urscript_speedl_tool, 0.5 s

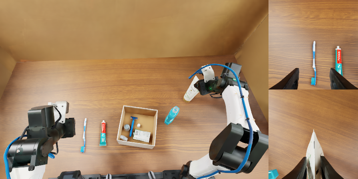R 338 673 407, -22 80 55, 93 1 36, 19. L -268 617 188, -4 83 56, 100 0 7, 43. Camera 854, 1 87 49, 100 -1 0

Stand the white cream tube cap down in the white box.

speedl(in_tool([0.044, 0.005, -0.041, -0.06, 0.09, -0.05]), a=5) # right
rq_move(255) # right
speedl(in_tool([0.000, 0.000, 0.000, 0.00, 0.00, 0.00]), a=5) # left
rq_move(140) # left
